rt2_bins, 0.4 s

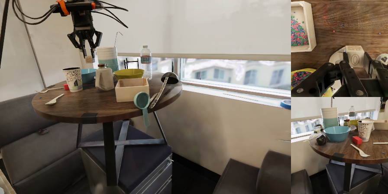R 464 -19 180, -1 -3 -100, -58 82 -2, 30. Camera 71 -588 231, 75 55 -36, 57 -82 -5

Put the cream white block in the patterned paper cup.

0 130 167 128 129 127 128 254
